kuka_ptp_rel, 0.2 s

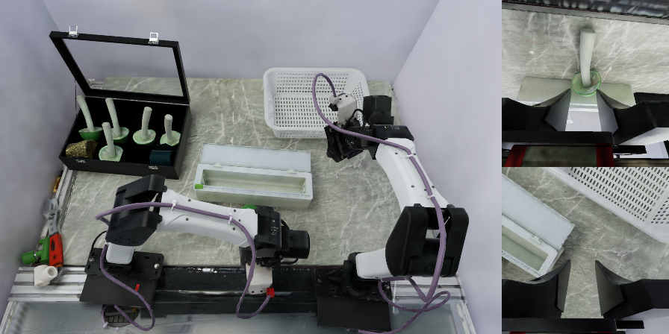R joints 4 81 62 -37 -19 -25, 336 -241 161, 52 37 -77, 57 -82 -1, 41. L joints -87 111 84 -65 -14 82, 95 -38 90, 23 5 -97, -19 98 1, 44. Camera -191 -28 939, 50 2 -87, 8 -100 2

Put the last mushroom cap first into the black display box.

R: GRIP(41.7)
L: PTP_REL {A1 -0.17, A2 0.23, A3 -1.32, A4 1.06, A5 0.15, A6 0.27}
L: GRIP(44.5)
